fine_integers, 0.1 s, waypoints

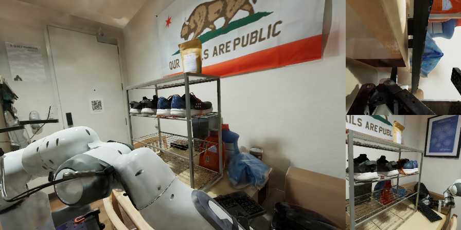R 579 -455 25, 87 49 -5, 6 0 100, 78. Camera 86 -651 527, 67 73 -12, 73 -68 -7
57870,-45492,2478,9725,16146,15642,7808

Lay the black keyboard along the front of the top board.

60326,-44941,3519,9963,16150,15456,7815
